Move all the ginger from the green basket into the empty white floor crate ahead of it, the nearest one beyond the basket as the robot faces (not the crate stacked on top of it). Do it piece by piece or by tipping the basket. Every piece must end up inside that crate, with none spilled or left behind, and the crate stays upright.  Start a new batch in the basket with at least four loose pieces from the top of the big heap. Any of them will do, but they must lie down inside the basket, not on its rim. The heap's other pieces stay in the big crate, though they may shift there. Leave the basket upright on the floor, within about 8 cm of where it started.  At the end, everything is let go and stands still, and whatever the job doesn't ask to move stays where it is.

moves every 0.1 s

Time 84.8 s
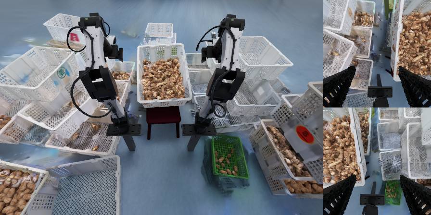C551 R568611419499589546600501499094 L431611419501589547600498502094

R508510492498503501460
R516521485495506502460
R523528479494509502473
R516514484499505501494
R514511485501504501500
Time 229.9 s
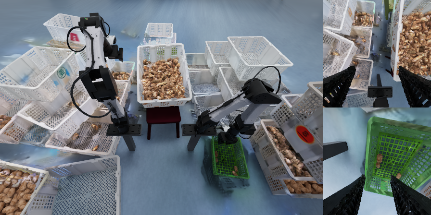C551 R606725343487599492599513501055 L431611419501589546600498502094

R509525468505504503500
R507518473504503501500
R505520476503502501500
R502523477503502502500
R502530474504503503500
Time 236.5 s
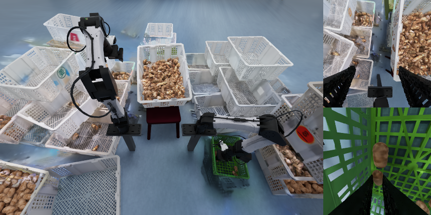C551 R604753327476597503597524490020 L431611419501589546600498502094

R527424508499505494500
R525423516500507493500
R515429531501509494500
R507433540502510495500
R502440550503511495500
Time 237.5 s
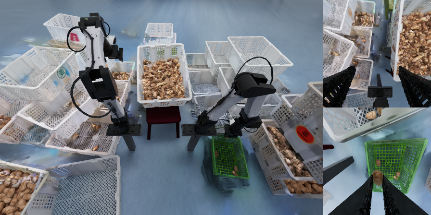C551 R610711353491600503597509479020 L431611419501589546600498502094

R492485531501506495500
R491487534501504494500
R486487540501502493500
R493488532502502493500
R494492531502503492500
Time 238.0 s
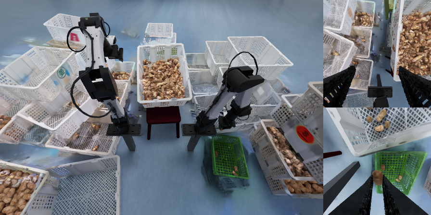C551 R603707366493600501598507480020 L431611419501589546600498502094

R491495533503503492500
R486496540503501490500
R496496534504502489500
R504499537507505486500
R508503541509507485500
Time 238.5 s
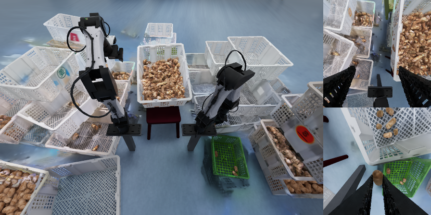C551 R593708376494600500598505482020 L431611419501589546600498502094

R505506548511505484500
R509504542510505486500
R517509541512509487500
R525513544515512487500
R528517551518512486500
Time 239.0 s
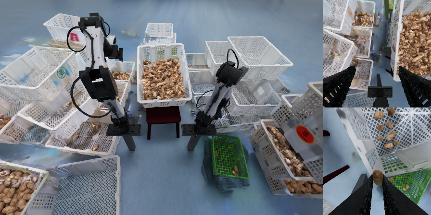C551 R590713386500600505597501478020 L431611419501589546600498502094

R528509546517509486500
R537508548519510486500
R544509551521512486500
R547514553522513487500
R551516552524513487500
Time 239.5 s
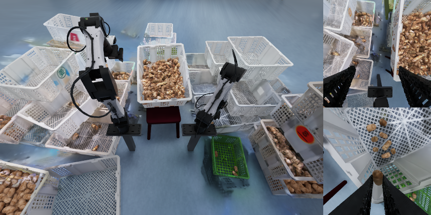C551 R595723394507599513594498466020 L431611419501589546600498502094

R554515551525513486500
R557515548525513486500
R549506542522510486500
R547507539522509487500
R546511536521508487500
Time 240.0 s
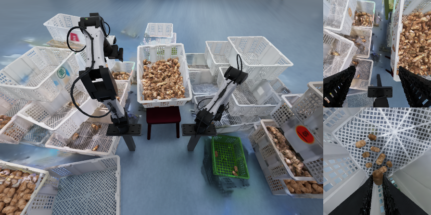C551 R606735403515595526587499451020 L431611419501589546600498502094

R547518534520509488500
R542511530518507488500
R538507530516505488500
R534504530515503489500
R531505527513502490500
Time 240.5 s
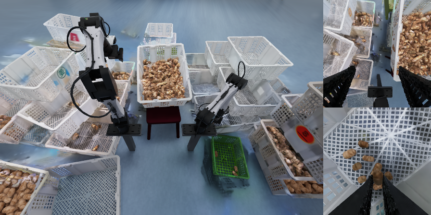C551 R612747406520593532583501445020 L431611419501589546600498502094

R527503523511502491500
R525499521510501491500
R524497521510501491500
R524496520510501491500
R522496519509501491500
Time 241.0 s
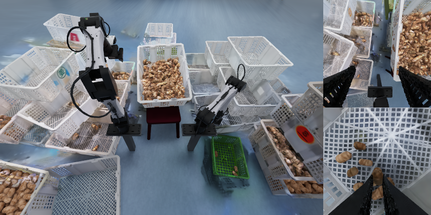C551 R614751408521592533583501444020 L431611419501589546600498502094

R522496519509500492500
R522496519509500492500
R522497519509500492500
R522496519509500491500
R521496519508500491500
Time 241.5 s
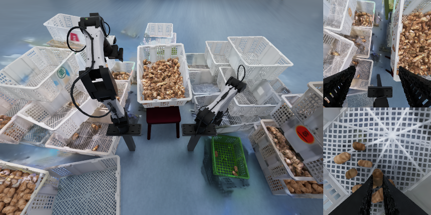C551 R614753408520592534583502444020 L431611419501589546600498502094

R521495518508500491500
R520494517508500492500
R520494517508500492500
R520494517507500492500
R520494517507500492500
R520494517507500492500
R520494517507500492500
R520494517507500492500
R520494517507500492500
R520494517507500492500
R520494517507500492500
R500500500500500500500
hold
hold
hold
R507498506502500497500
R517496514506500493500
R522494518508500491500
R521494517508500491500
R520494517507500491500
R520494517507500492500
R520494517507500492500
R520494517507500492500
R520494517507500492500
R520494517507500492500
R520494517507500491500
R520494517507500492500
R520494517507500492500
R520494517507500491500
R520494517507500492500
R520494517507500492500
R520494517507500491500
R500500500500500500500
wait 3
R501498501
R501495500
R500494500
R501494500
R502494502
R502494502
R502494502
R502494502
R502494502
R502495502
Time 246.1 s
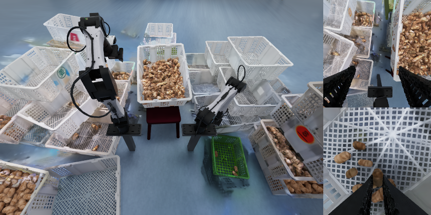C551 R613753407520592534583503444020 L431611419501589546600498502094

R504495503
R506495505
R507495506
R506495506
R507496506
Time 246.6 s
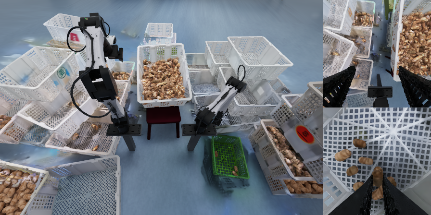C551 R613753407519593533583503444020 L431611419501589546600498502094

R507496506
R506497505
R505497504
R504498503
R503498503
R503499503
R503499502
R502499502
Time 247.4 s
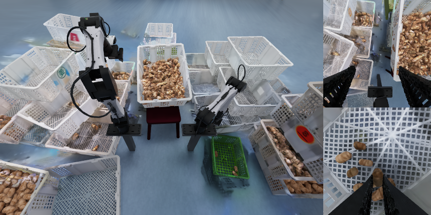C551 R614752408520592534583503444020 L431611419501589546600498502094

hold
hold
hold
hold
hold
R499491499499500501540
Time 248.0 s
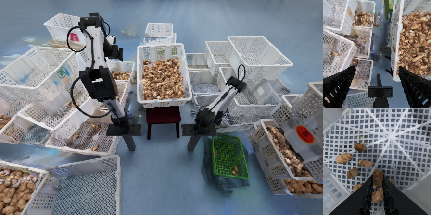C551 R614752408521592535583502444029 L431611419501589546600498502094

R499481498499500501540
R494460496498502503535
R486446491496503506513
R473443483492506511507
R464447476489509515500
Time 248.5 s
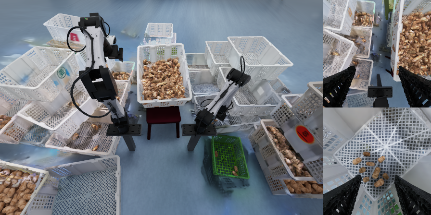C551 R614730409522590536581504441072 L431611419501589546600498502094

R455458463484513519500
R448467451480515522500
R454479441478517522500
R460488436477516521500
R466494436478515519500
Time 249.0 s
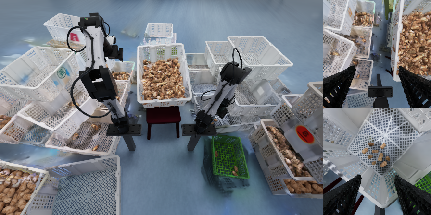C551 R605713399513596525570509429072 L431611419501589546600498502094

R473497432480515517500
R478498432482514515500
R482498433483513514500
R482500450486508512500
R483502452487505512500
